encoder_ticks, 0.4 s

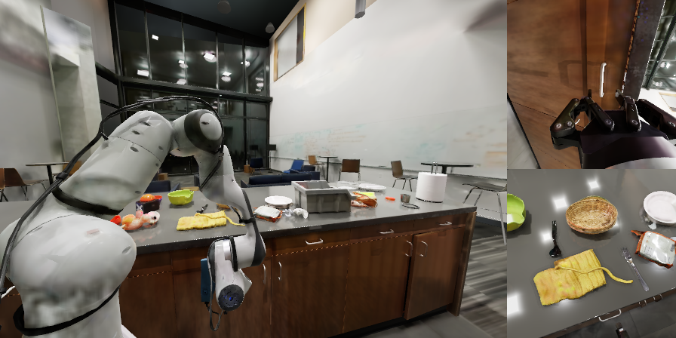R joints 2 38 -17 -146 130 101 -85, 486 36 -86, 74 57 -36, 28 22 93, 56. Camera -83 -387 436, 89 44 -13, 44 -90 -1
2075,2482,1859,392,3530,3196,1077,56

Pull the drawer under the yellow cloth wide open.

2082,2496,1877,417,3552,3211,1081,56
